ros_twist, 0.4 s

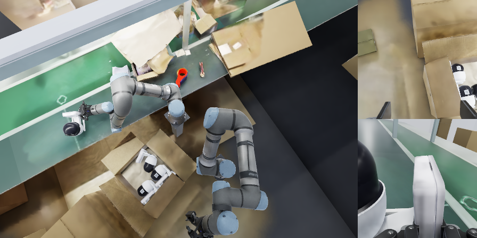R 624 -760 115, 77 -53 -35, -50 -85 18, 25. L 376 334 440, 49 1 -87, 0 -100 -1, 88. Camera 242 56 1419, -16 -21 -96, -78 62 0

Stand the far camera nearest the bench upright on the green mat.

right_twist: {linear: {x: 0.000, y: -0.001, z: -0.015}, angular: {x: 0.00, y: 0.00, z: 0.00}}
right_gripper: {position: 0.000}
left_twist: {linear: {x: 0.000, y: 0.000, z: 0.000}, angular: {x: 0.00, y: 0.00, z: 0.00}}
left_gripper: {position: 0.088}
